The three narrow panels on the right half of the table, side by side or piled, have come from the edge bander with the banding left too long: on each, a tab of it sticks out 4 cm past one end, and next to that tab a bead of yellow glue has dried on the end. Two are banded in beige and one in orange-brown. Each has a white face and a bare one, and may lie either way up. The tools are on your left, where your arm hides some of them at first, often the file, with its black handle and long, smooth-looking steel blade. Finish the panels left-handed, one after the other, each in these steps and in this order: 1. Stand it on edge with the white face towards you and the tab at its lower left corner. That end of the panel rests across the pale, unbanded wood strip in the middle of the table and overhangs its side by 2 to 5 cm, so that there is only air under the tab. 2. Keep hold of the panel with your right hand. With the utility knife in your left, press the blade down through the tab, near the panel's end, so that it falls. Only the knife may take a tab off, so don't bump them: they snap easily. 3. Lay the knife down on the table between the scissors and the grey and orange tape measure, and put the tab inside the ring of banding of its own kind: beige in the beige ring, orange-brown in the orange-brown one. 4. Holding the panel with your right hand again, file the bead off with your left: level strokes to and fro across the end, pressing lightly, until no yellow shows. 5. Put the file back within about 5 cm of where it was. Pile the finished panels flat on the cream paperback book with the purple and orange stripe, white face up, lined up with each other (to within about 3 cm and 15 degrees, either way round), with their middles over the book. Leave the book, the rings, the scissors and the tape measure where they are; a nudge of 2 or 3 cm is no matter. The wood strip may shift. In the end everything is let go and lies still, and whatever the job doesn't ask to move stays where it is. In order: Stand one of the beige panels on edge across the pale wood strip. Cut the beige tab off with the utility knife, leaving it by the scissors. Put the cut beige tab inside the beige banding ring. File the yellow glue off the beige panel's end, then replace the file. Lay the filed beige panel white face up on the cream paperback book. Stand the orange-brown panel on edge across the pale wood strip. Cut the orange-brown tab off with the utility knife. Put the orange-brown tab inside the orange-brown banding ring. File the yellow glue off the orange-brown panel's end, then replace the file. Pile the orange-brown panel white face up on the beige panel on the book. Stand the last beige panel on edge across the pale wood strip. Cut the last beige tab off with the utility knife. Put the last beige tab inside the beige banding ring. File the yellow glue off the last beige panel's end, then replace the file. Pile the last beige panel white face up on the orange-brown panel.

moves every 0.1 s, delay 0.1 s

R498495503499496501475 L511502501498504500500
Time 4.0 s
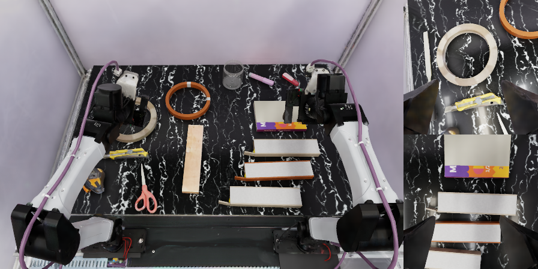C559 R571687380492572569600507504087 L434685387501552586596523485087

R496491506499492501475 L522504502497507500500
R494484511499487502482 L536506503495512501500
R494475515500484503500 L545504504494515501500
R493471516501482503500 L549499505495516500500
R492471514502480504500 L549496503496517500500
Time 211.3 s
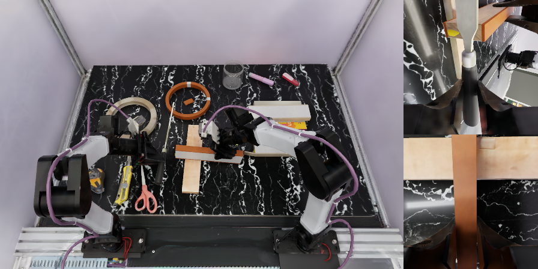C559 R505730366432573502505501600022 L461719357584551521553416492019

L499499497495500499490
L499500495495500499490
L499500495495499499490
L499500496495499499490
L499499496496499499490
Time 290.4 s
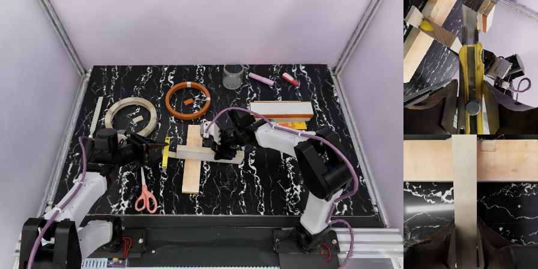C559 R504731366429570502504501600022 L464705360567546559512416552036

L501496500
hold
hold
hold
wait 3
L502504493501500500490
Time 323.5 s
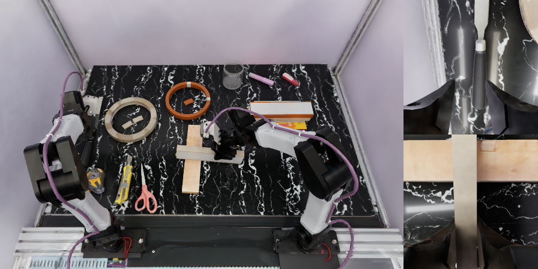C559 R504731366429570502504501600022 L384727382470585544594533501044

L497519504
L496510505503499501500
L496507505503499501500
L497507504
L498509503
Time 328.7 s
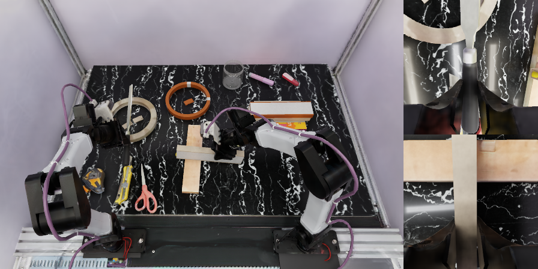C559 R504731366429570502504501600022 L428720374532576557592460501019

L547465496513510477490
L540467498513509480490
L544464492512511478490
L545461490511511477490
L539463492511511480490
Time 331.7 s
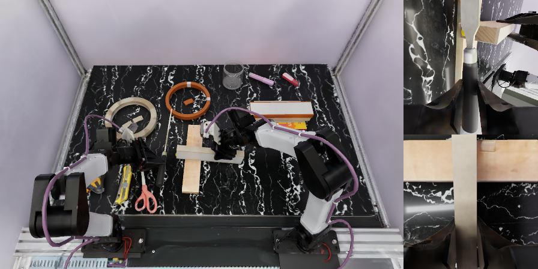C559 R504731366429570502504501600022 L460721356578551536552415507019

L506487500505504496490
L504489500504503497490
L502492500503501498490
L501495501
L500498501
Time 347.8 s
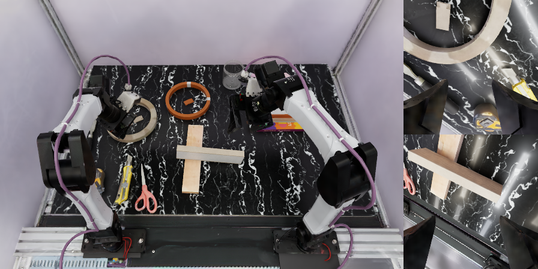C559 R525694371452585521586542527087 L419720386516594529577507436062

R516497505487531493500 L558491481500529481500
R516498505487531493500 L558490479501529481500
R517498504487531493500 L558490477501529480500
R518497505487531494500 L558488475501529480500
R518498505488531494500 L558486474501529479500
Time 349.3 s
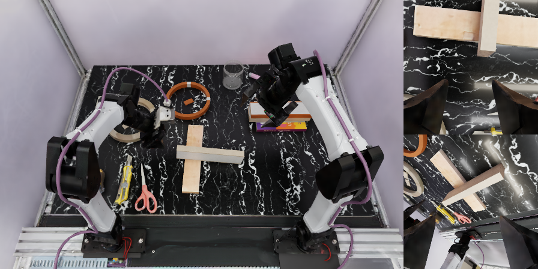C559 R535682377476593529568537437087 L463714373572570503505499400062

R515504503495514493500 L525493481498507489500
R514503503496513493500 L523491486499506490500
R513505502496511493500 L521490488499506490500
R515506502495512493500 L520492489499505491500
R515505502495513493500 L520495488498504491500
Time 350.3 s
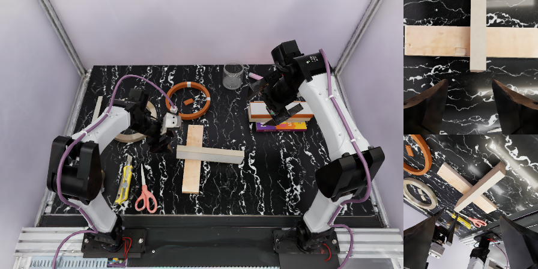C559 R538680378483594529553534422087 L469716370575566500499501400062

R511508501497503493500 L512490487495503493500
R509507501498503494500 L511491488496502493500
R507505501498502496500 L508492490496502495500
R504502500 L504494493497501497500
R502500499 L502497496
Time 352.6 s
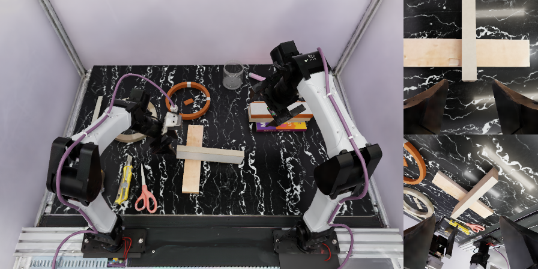C559 R540682378489596527552528419087 L473714367579561496497498400062

L518543498499497500500
L521540500499497501500
L520534503500497501500
L514522506501496501500
L509517506501496500500
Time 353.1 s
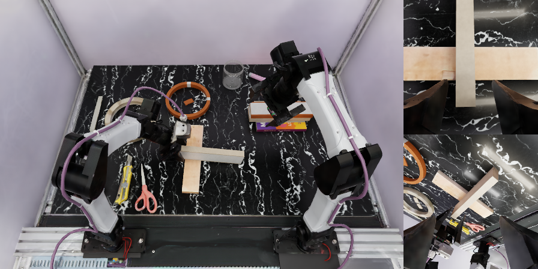C559 R540682378489596527552528420087 L480724366579561496496498400062

L503514503499497501500
L500514501498497501500
L499514498498498502500
L498512498498498502500
L498512497498499502500
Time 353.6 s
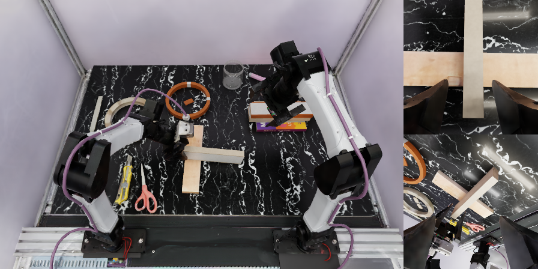C559 R540682378489596527552528420087 L482724368580560498498500400062

L498513496498499502500
L498512496498499502460
L498509497498499501460
L499503500499499501460
L500500502500500500476
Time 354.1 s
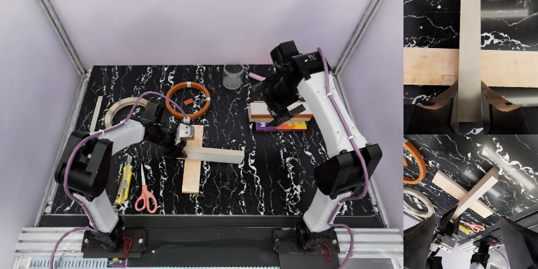C559 R540682378489596527552528420087 L481728367579561498499498400023

L500499501500500500478
L500499501500500500479
L500499501500500500479
L500497501
L500495501
R498502501 L500481501
R497503500 L500466501
R497503500 L500466501
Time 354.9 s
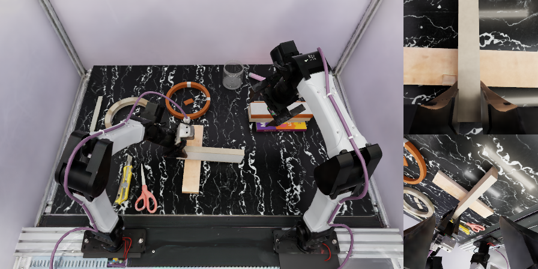C559 R540682378489596527552529420087 L481727367579562497499497400022

R488510499 L502454501
R479518498 L504444500502500496490
R479519497 L506444500502500495490
R472525496 L510448502499495492490
R470527498 L513458501494491491490
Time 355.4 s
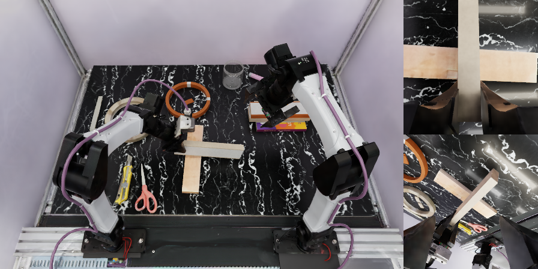C559 R536684379487595527552530420087 L480719368576565498502494400022

R471529499 L516469502488487489490
R473528499500501497500 L521472505486485488490
R484521501500502497500 L525473508486484485490
R493518502499502497500 L528475508485483484490
R498515501498502496500 L528478507483484483490
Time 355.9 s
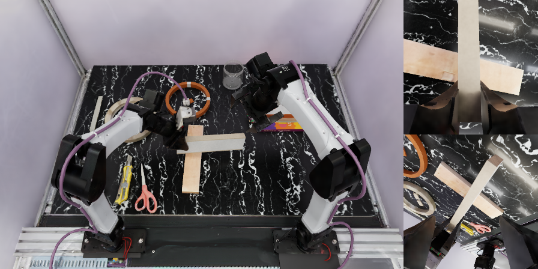C559 R526689378486595529552532421087 L483715369578562502521477405022

R501514499498501496500 L528481504481485482490
R501514498497501496500 L528482502480487481490
R501513497498501496500 L528481501480487481490
R500512497498500496500 L529478501481489480490
R500509497498500497500 L529475501481489480490
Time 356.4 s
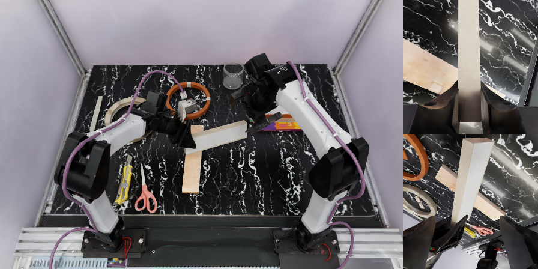C559 R526691379488595529551531420087 L489716370583555508539452421022

R500504499 L528472501482491479490
L526471500481491479490
L525468499481492479490
L524466499481493480490
L523465498482495480490
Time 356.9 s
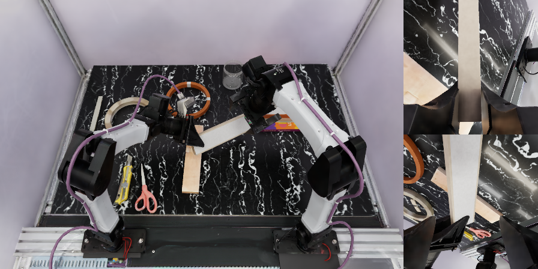C559 R526693379490596528552529419087 L495715371588546511545428447022

L521465498485497481490
L517467497488498483490
L515468496489499484490
L514469495490500485490
L513470495490501485490
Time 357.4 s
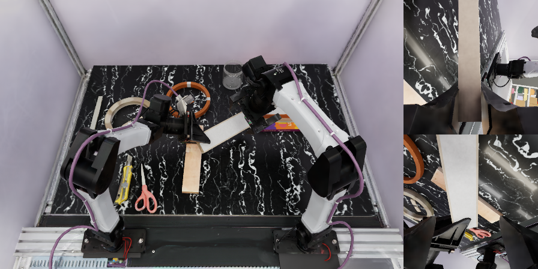C559 R526693379490596528552529419087 L500711371592538512540412472022

L512473495492501486490
L511476495494502487490
L508478495498503489490
L507478496502504490490
L505478496506505492490
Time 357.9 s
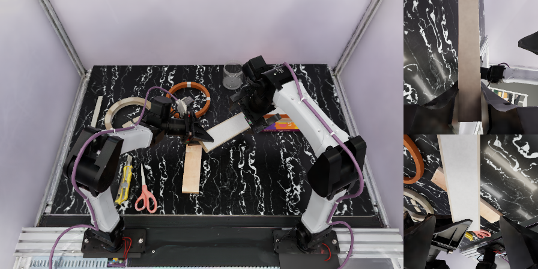C559 R526693379490596528552529419087 L502709370594532512534406490022

L505478496507505492490
L504480496508506493490
L504480496508506493490
L504482497508505494490
L503485498507504495490
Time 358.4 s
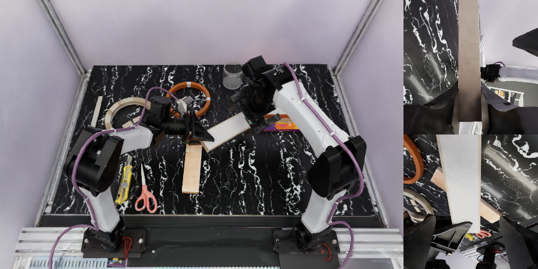C559 R526693378490596527552528419087 L503707370595529510530405489022

L502488500506502497490
L500491501504501498490
L500494501
L500495502
L499496502
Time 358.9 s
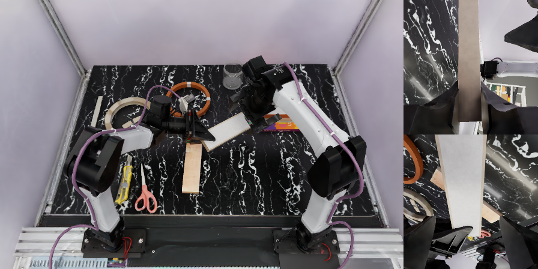C559 R526693378490596527552528419087 L504705369596525508526405484022

L499496502
L499496502
L500498501
hold
hold
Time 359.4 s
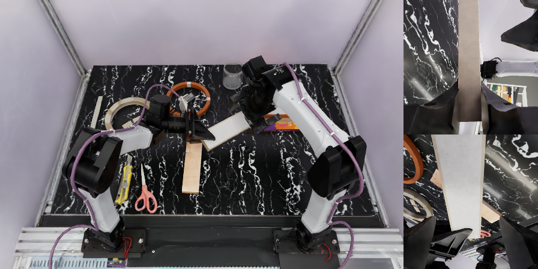C559 R526693378490596527552528419087 L504704369597524508525405483022

L500502502
L500502502
L500501502
L500501501
L500501501
L500501502
hold
R496508503500499501500
R493517507500498501500
R490524510
R488525514501497501500
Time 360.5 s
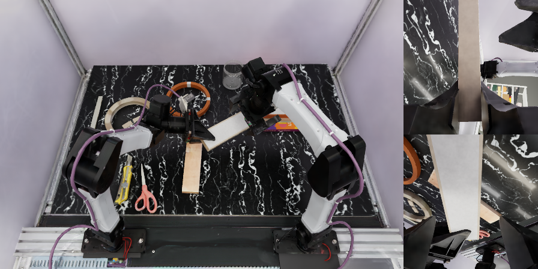C559 R526695378490596526552527419087 L504704369597525508526405483022

R489520514501497501500
R490515512501497501500
R492512509
R494510506
R495509506
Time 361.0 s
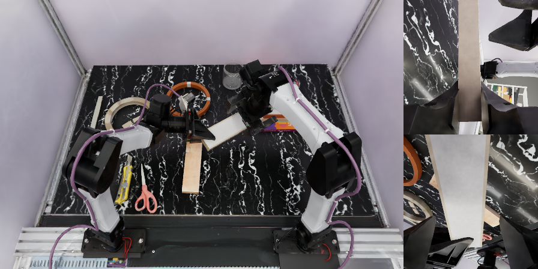C559 R524699380489596527552529420087 L504704369596525509526405483022

R495511505
R494512505
R494515504
R494515504
R495515504
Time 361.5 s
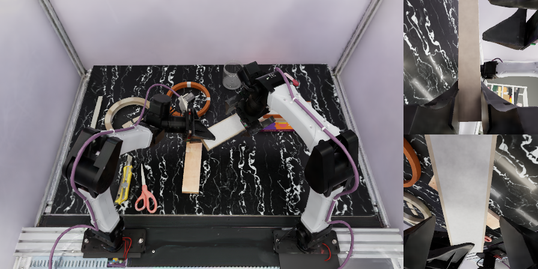C559 R523702381488596527553529420087 L504704369596525509526405483022

R495514505
R495512505
R495511504
R495511504
R496510503
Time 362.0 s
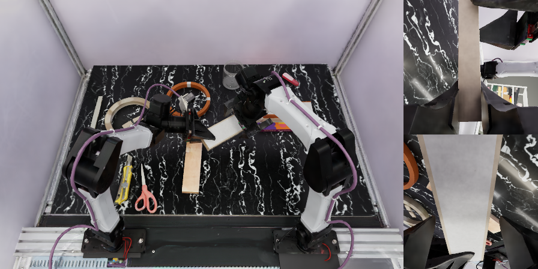C559 R522706382488596527554529421087 L504704369596525509526405483022

R497508503
R497506503
R498505502
R498505502
R498505501
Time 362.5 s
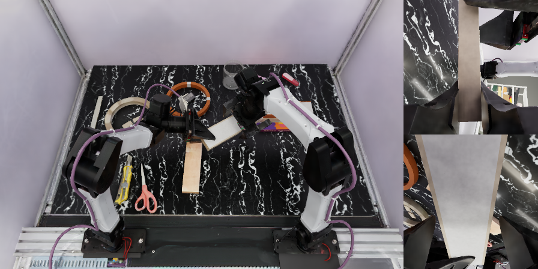C559 R522707382488596527554529421087 L504704369596525509526405483022

R498504501
R499504501
R500502501
R501501501500501500460
R501500501500501500460
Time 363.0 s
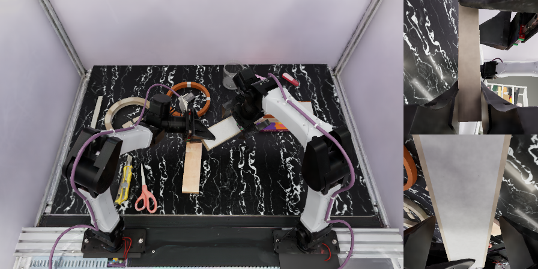C559 R521708383488596526554529421081 L504704369596525509526405483022

R501500501500501500460
R501500500500500500460
R501500500500500500460
R501500500500500500460
hold
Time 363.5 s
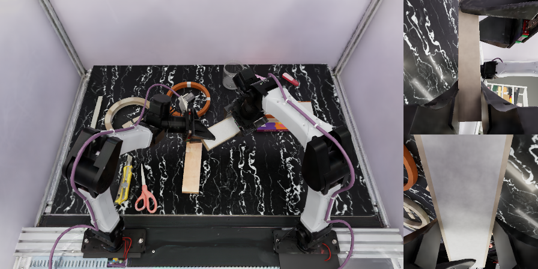C559 R521708383488596527554529421064 L504704369596525509526405483022

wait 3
L500500500500500500540
L500500500500500500540
L500500500500500500538
R499496501 L499504497
R499495502 L499505496497500501500
R499495502 L499506497497500501500
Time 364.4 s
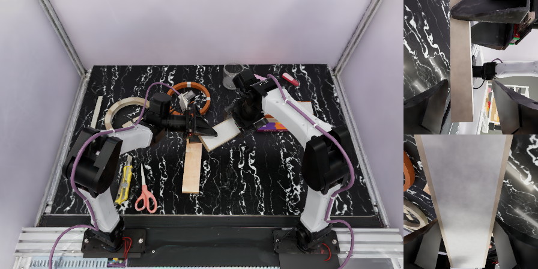C559 R521709382488596525554528421064 L504703370597524509525405481062

R499495502 L498506497497499501500
R499495502 L498505497497499501500
R499495501 L498505497497500501500
R499495502 L489503496
R499495502 L480500496
R501495505501501500490 L467496494
R504495507500502500490 L456489494
R506496508500503499490 L453483493
R515499516498506498490 L454480490
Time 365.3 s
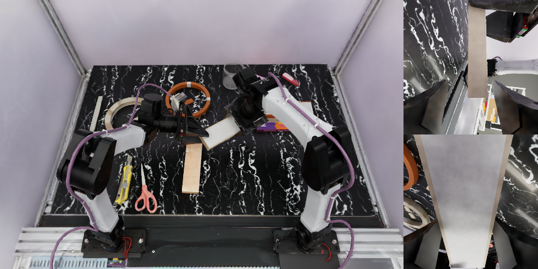C559 R521707383488596527554529421064 L495703370596525510526405484062

R526502524497510496490 L456481488500503500500
R535502532496514495490 L456481487499503500500
R529503524497511495490 L469483490499504500500
R531505521496512495490 L471478491501504499500
R533507519495512495490 L471475491501505499500
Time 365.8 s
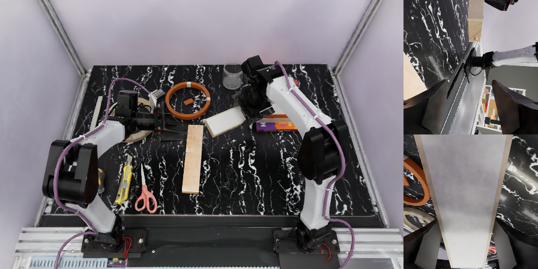C559 R528706393493596526546527416064 L480698370596526512527405484062

R538507524495514495490 L465472491500504499500
R535508521496513495490 L471475492500503498500
R538509518496513494490 L481482489499503498500
R538508515495513494490 L490491485497504497500
R542507519495514495490 L492491489497503497500
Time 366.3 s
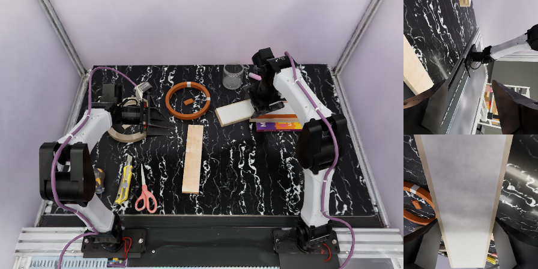C559 R539707401500597523536522409064 L470691369596527511528406482062

R538508516496512495490 L493488494499502497500
R542510512495513495490 L495489497499502497500
R542510509494513494490 L497491497498502497500
R545509511494514495490 L498492498498501497500
R539509510495512495490 L498493499498501497500
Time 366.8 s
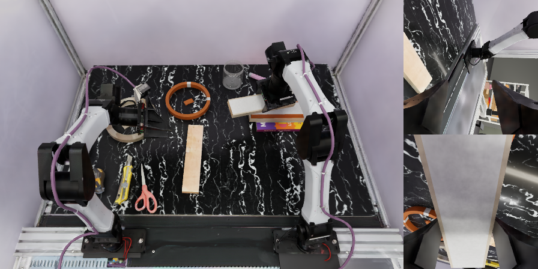C559 R551708409506598520524518405064 L468690368596527509528406482062

R543512505493513495490 L498493499498501497500
R544512502492513494490 L499494500499501497500
R545512503493513495490 L499496500
R538511501494511495490 L500498499
R531518496492509495490
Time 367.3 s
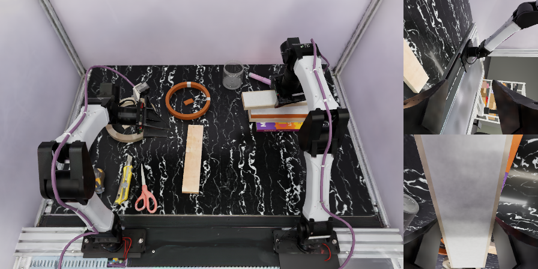C559 R565711414511598516511514402064 L468689367597525508526405483062

R522522495491507496490
R516525495491506497490
R514522495491505497490
R514520493492504497490
R512515494494504497490
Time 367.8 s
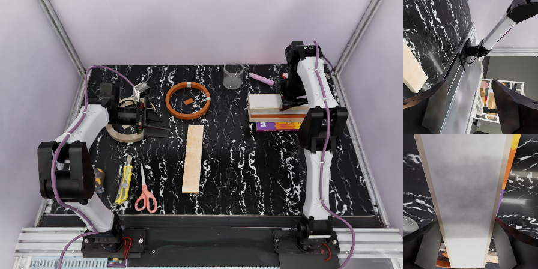C559 R570718415514599508506507400064 L468689367597524508525405483062

R510513493494503497490
R509515493494503497490
R509517493493503497490
R509515493494503497490
R509513493494503497490
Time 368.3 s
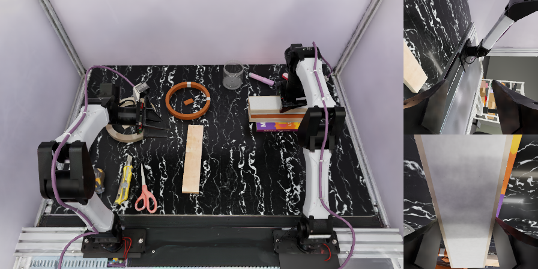C559 R571721415514599505505504400064 L468689367597524508525405483062

R509512493495502497490
R509510493495502497490
R509509493496502497490
R508509493496502497490
R508508493496502497490
R508508493496502497490
R508509493496502497490
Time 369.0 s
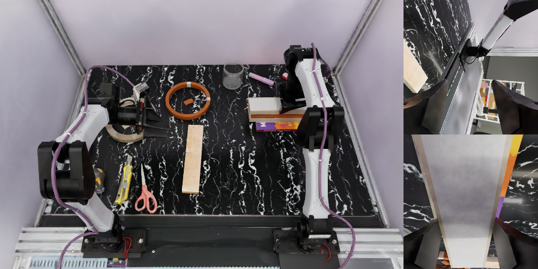C559 R571722415515599504505503400064 L468689367597524508525405483062

R508508493496502498490
R506507494497502499490
R505503497
R502501498
R501499498
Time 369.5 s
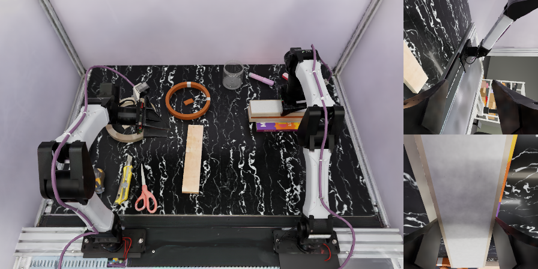C559 R573725413516599501503500400064 L468689367597524508525405482062

R501499498
R501499498
R501499498
R501499498
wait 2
R501500500499500500524
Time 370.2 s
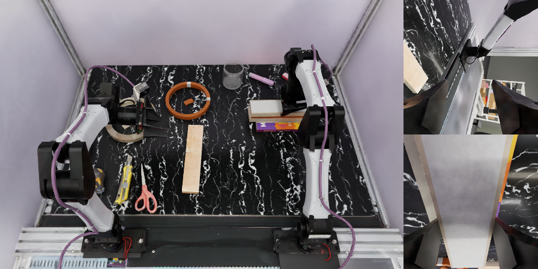C559 R573725413516599501503500400064 L468689367597524508525405482062

R501499500499500500524
R501499500499500500522
R499500502
R496501503
R495504502
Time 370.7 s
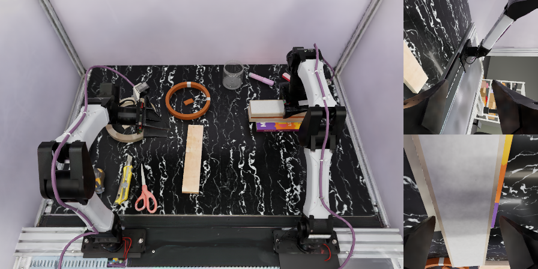C559 R574724413517599500501500400087 L468689367597524508525405482062

R495504502
R496503501
R497500500
R498488500503499500500
R498476500506499500500
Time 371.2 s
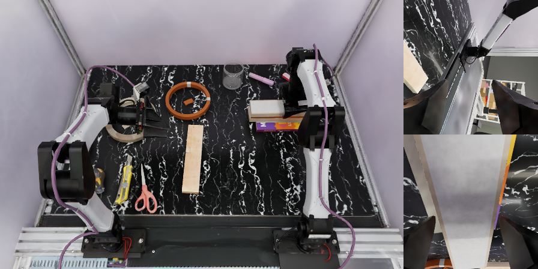C559 R574725414517599500501500400087 L468689367597524508525405482062

R498460499510499500500
R498444498514498500500
R498437495515498500500
R498438495516498501500
R490444495515498501500
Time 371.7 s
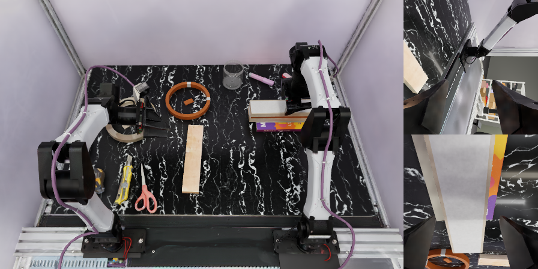C559 R574714412517598506501506400087 L468689367597524508525405482062

R482450495514497501500
R476453499513497501500
R472455501513497501500
R480464501510499501500
R489472500508501501500
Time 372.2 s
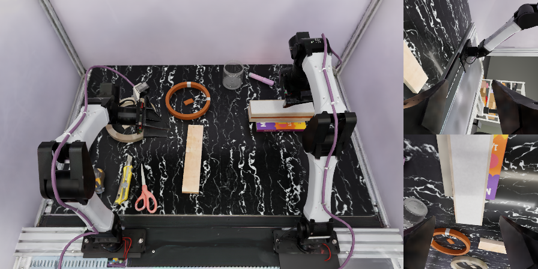C559 R568701411516597518505518402087 L468689367597524508525405482062

R497478498506501501500
R499482498505501501500
R500482498505501500500
R500482498505501500500
R499483499505501500500
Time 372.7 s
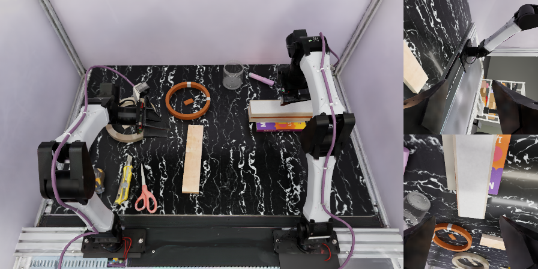C559 R566699411515597520505520402087 L468689367597524508525405482062

R500487499504500500500
R500494500
hold
R500507502
R500507502
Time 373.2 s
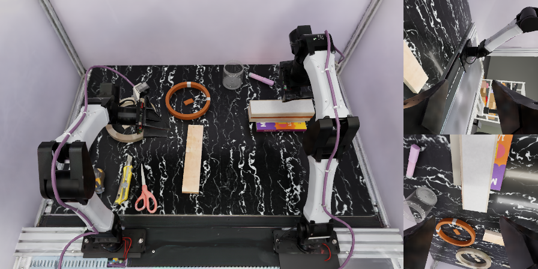C559 R566693411515596525504525403087 L468689367597524508525405482062

R500507502
R500506502
R500506502
R500506502
R500506502
R500505502
R500504502
R500504501
R500502501
hold
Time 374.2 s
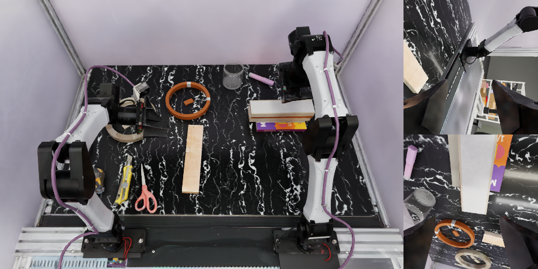C559 R566695411515596524504524403087 L468689367597524508525405482062

hold
hold
hold
hold
hold
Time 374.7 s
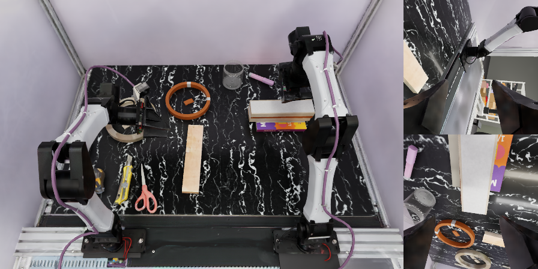C559 R566695411515596524504524403087 L468689367597524508525405482062

hold
hold
hold
hold
hold
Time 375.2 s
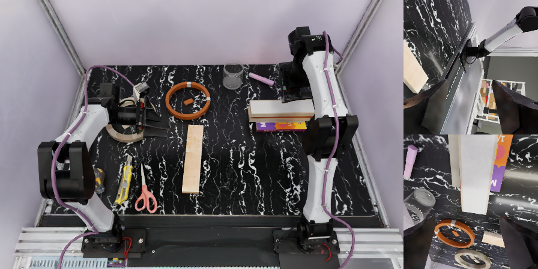C559 R566695411515596524504524403087 L468689367597524508525405482062

hold
hold
